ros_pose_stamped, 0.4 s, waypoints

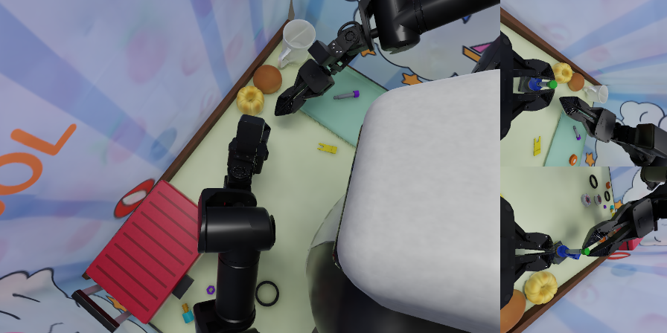R 315 -215 120, 28 74 -61, 94 -35 0, 0. L 337 -142 162, 30 -75 -59, -93 -36 -1, 18. Camera 200 85 871, 12 -17 -98, -82 -58 0
right_pose: {position: {x: 0.3145, y: -0.2149, z: 0.1197}, orientation: {x: -0.739, y: -0.511, z: -0.361, w: 0.250}}
right_gripper: {position: 0.0000}
left_pose: {position: {x: 0.3371, y: -0.1422, z: 0.1620}, orientation: {x: 0.734, y: -0.507, z: 0.376, w: 0.250}}
left_gripper: {position: 0.0176}

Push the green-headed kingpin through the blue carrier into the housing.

right_pose: {position: {x: 0.3144, y: -0.2147, z: 0.1192}, orientation: {x: -0.739, y: -0.511, z: -0.362, w: 0.248}}
left_pose: {position: {x: 0.3365, y: -0.1410, z: 0.1383}, orientation: {x: 0.736, y: -0.507, z: 0.373, w: 0.249}}
left_gripper: {position: 0.0033}
